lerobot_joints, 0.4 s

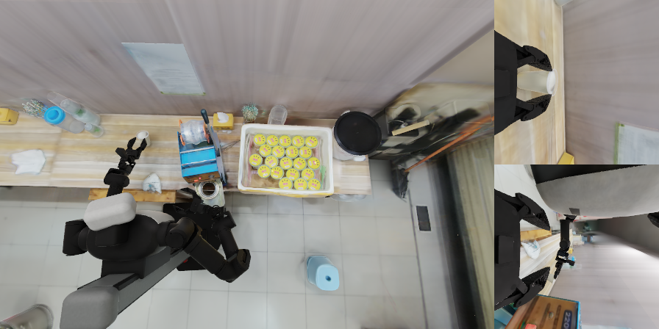R joints 65 -44 -9 -132 -27 -31 42, 179 -100 294, 39 92 0, 92 -39 0, 92. L joints -8 21 -12 -89 23 16 2, 623 232 122, 94 -16 -30, -16 -99 0, 61. Camera 90 -529 1456, 22 0 -98, -5 -100 -1
{"right_j1.pos": 65.4, "right_j2.pos": -43.8, "right_j3.pos": -9.3, "right_j4.pos": -132.1, "right_j5.pos": -26.9, "right_j6.pos": -30.8, "right_j7.pos": 42.3, "right_grip.pos": 100, "left_j1.pos": -7.9, "left_j2.pos": 21.1, "left_j3.pos": -12.3, "left_j4.pos": -88.8, "left_j5.pos": 22.7, "left_j6.pos": 15.7, "left_j7.pos": 2.4, "left_grip.pos": 66}

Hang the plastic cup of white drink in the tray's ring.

{"right_j1.pos": 65.4, "right_j2.pos": -43.8, "right_j3.pos": -9.3, "right_j4.pos": -132.1, "right_j5.pos": -26.9, "right_j6.pos": -30.8, "right_j7.pos": 42.3, "right_grip.pos": 100, "left_j1.pos": -4.4, "left_j2.pos": 22.2, "left_j3.pos": -11.5, "left_j4.pos": -91.4, "left_j5.pos": 23.1, "left_j6.pos": 14.9, "left_j7.pos": 2.5, "left_grip.pos": 62}
